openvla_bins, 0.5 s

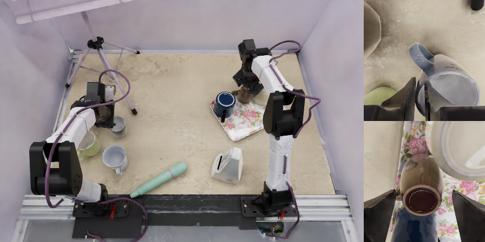R 283 -137 1081, 32 22 92, 63 67 -38, 75. L -289 14 1006, 0 6 100, 100 2 0, 8. Camera 966, 0 -47 -88

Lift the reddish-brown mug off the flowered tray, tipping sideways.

128 130 128 127 129 127 44 128 129 129 128 129 128 82
